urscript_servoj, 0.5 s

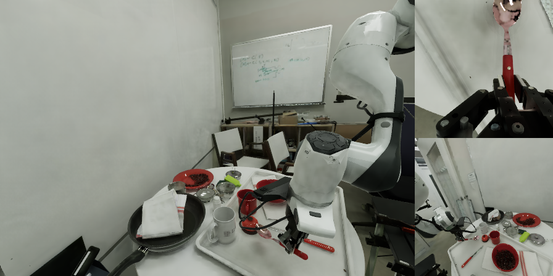R joints -37 36 48 -141 -83 147 -69, 430 133 90, 14 -11 -98, -48 -88 3, 15. Camera 396 562 527, 55 -80 -25, -83 -55 -7
servoj([-0.6542, 0.6239, 0.8420, -2.4528, -1.4418, 2.5631, -1.2023])
rq_move(209)

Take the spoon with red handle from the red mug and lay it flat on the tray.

servoj([-0.5061, 0.6522, 0.7565, -2.5317, -2.0215, 2.5587, -0.8707])
rq_move(254)
